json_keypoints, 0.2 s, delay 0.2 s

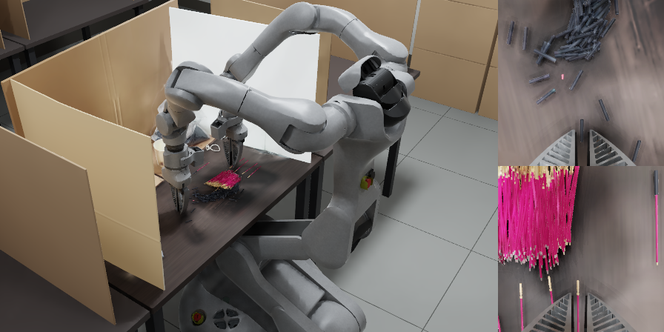R 531 -138 15, 1 0 -100, 100 -5 1, 12. L 505 176 14, 0 0 -100, -98 21 0, 11. Camera -581 1275 1230, 49 -67 -56, -81 -59 0
{"right": {"points": [530.8, -138.0, 134.9, 515.5, -137.5, 14.9, 547.4, -139.2, 15.0]}, "left": {"points": [505.0, 176.0, 134.2, 489.7, 179.1, 14.3, 519.7, 172.7, 14.2]}}

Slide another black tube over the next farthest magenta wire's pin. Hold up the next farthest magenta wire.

{"right": {"points": [531.6, -136.9, 133.3, 520.2, -135.9, 13.3, 542.8, -137.1, 13.3]}, "left": {"points": [505.6, 175.3, 133.1, 495.3, 177.4, 13.1, 515.2, 173.1, 13.1]}}
